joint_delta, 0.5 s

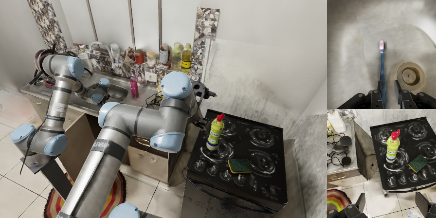R joints -71 -52 -112 -78 82 16, 369 -416 1098, 49 1 -87, 1 -100 -1, 87. L joints -68 -140 -100 -18 111 -59, 638 575 552, 5 41 -91, 99 -13 0, 27. Camera -116 -616 1628, 62 43 -66, 57 -82 0

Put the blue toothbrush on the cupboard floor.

L513488498518498513499
